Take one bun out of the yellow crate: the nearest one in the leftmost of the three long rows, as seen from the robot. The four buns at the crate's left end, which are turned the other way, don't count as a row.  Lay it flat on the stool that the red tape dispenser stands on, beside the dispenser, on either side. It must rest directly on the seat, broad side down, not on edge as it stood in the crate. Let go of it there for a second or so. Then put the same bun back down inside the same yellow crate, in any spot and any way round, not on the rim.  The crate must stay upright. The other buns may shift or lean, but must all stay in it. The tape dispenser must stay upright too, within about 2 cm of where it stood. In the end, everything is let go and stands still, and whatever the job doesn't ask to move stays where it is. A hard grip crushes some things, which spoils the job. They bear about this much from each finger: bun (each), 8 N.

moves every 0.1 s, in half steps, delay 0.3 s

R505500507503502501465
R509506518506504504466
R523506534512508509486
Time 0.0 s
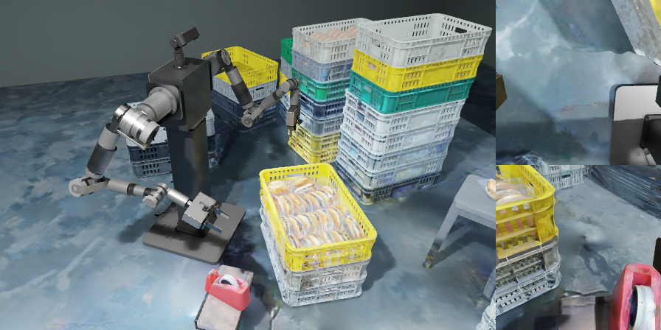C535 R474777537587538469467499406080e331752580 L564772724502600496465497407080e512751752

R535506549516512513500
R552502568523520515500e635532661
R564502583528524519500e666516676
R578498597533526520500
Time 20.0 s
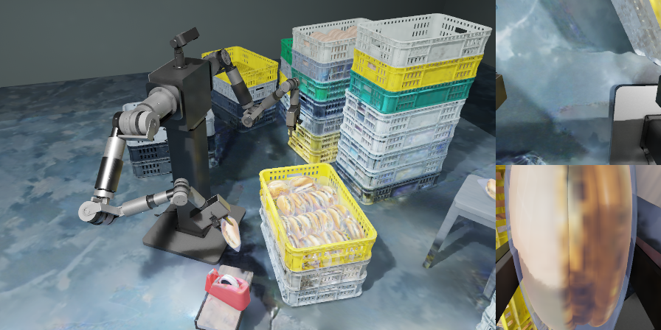C535 R478788547554584508417554488047e365749521 L564772724502600496465497407080e512751752

R601456625498494518500
R597458626498494518500
R592462624499494520500
R588462624499494522500e647444617
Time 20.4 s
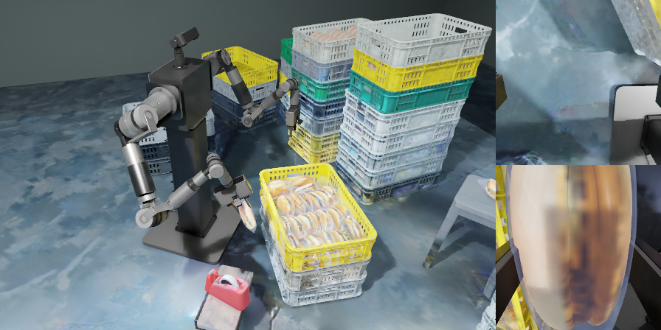C535 R499781574537593507409537484047e415757540 L564772724502600496465497407080e512751752

R587462622497496522500e632432622
R581470622499494522500
R575476613499494520500
R564496594498496518500
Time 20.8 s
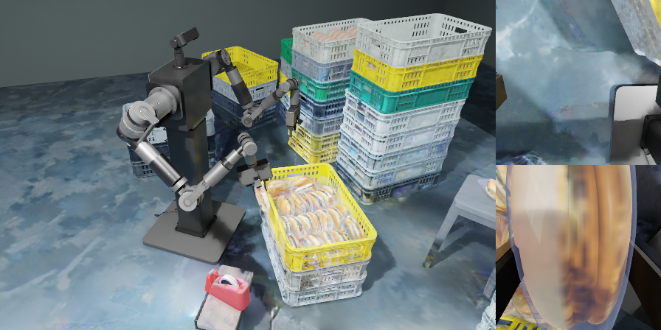C535 R515776595522597506404523483047e444749558 L564772724502600496465497407080e512751752

R554512583497496516500
R538534565498498511500
R529546551499498509500
R514570533498498507500
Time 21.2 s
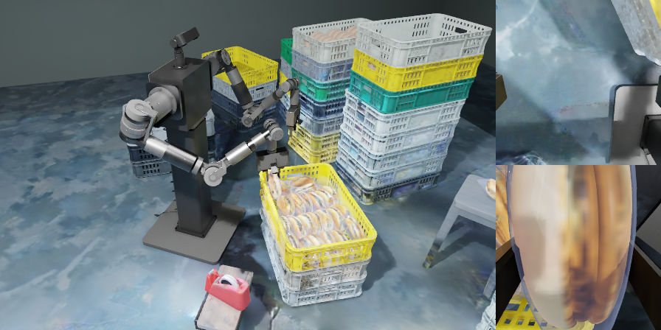C535 R530775616507600505402508481047e462734577 L564772724502600496465497407080e512751752

R507584519498498505500e492504537
R497596510
R490600508
R490592502
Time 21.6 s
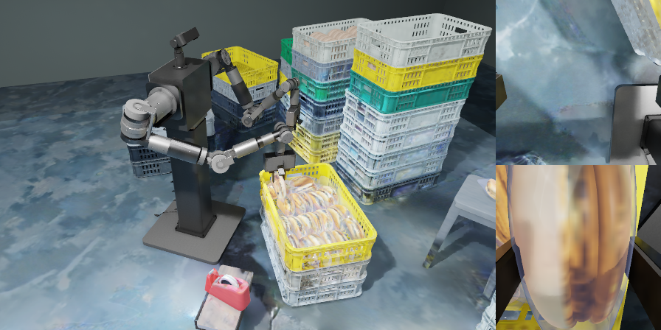C535 R537789624501600503402502479047e466728588 L564772724502600496465497407080e512751752

R489582500
R492566501
R494552500
R496534499
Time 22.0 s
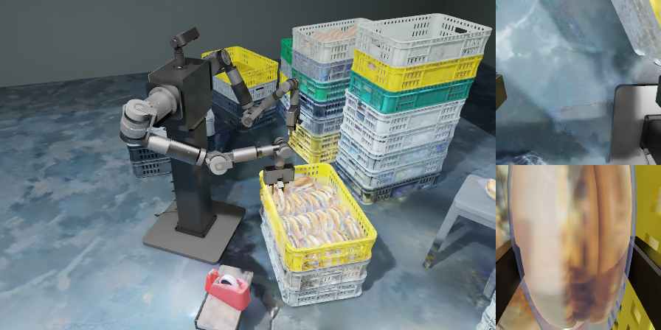C535 R536809625501600504402501479047e463731592 L564772724502600496465497407080e512751752

R496524499
R500514500
R498506501
hold
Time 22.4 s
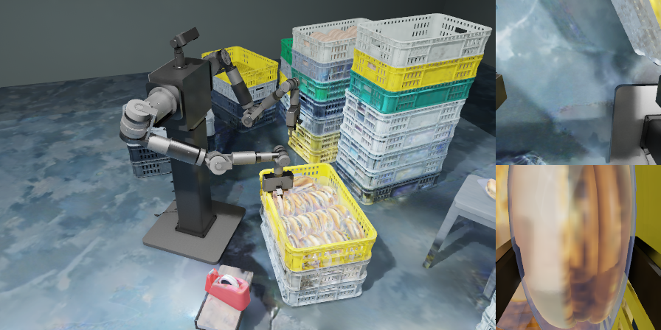C535 R535817625500600504402501479047e462731593 L564772724502600496465497407080e512751752

hold
hold
hold
R504500501500500500514
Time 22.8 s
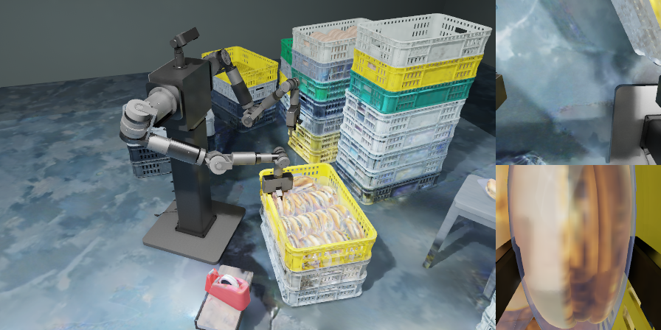C535 R535818625500600504402501479047e462731593 L564772724502600496465497407080e512751752

R507500502500500500509
R505498502
hold
R503490501
R503480501
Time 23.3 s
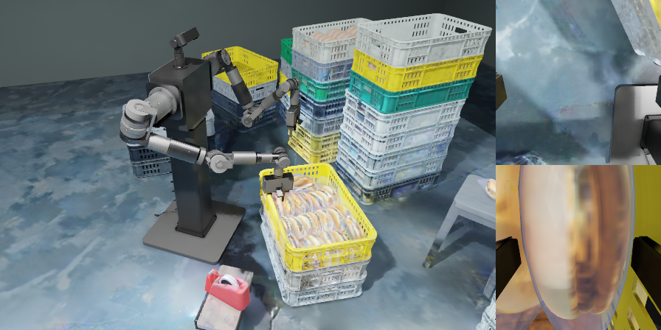C535 R535818625500600503402500479056e463730594 L564772724502600496465497407080e512751752

R503456501
R504436501
R508422499
R509410501
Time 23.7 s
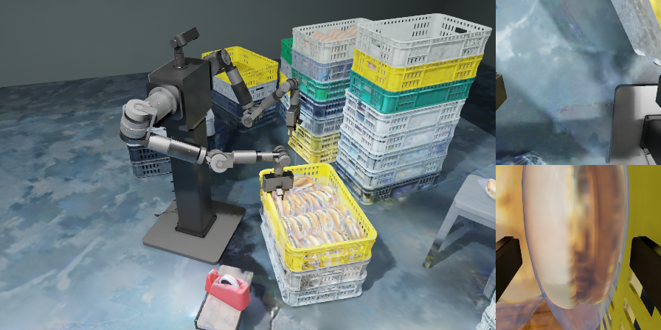C535 R535813626499600503402500479056e463730593 L564772724502600496465497407080e512751752

R509416501
R506426500
R504450499
R504470501
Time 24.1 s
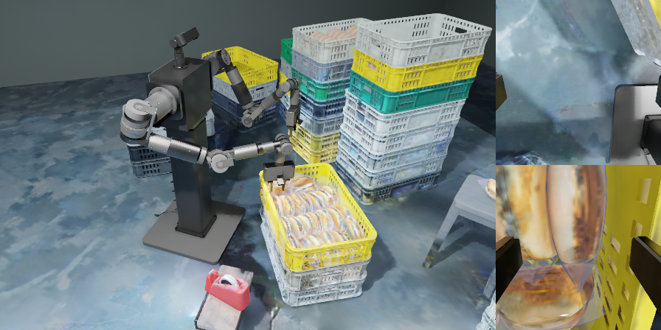C535 R536798626499600503402499479056e465728592 L564772724502600496465497407080e512751752

R503486501
R502494499
hold
hold
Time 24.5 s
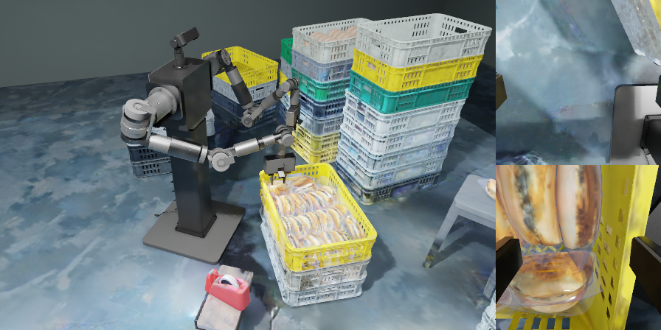C535 R536789626499600503402500479056e466726591 L564772724502600496465497407080e512751752

hold
hold
hold
hold
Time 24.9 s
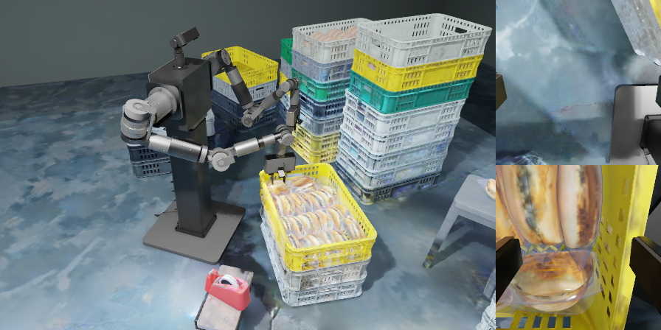C535 R536789626499600503402500479056e466726591 L564772724502600496465497407080e512751752

hold
hold
hold
hold
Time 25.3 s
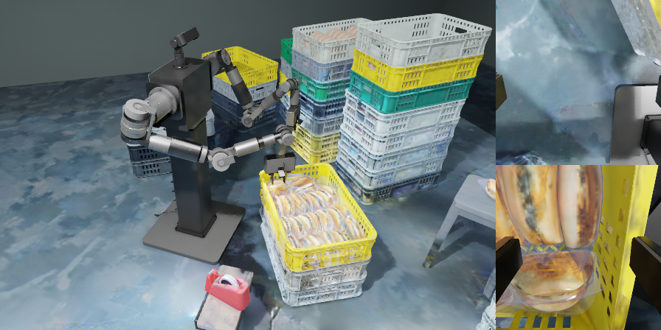C535 R536789626499600503402500479056e466726591 L564772724502600496465497407080e512751752

hold
hold
hold
hold
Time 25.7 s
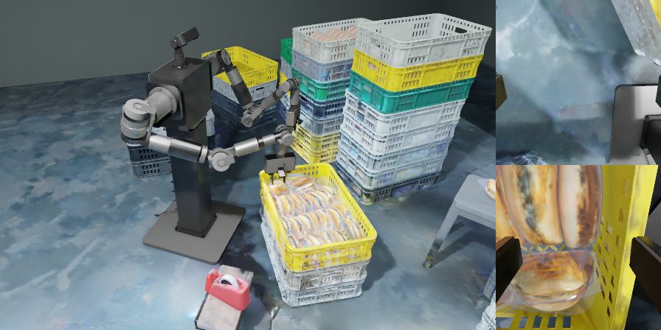C535 R536789626499600503402500479056e466726591 L564772724502600496465497407080e512751752

done
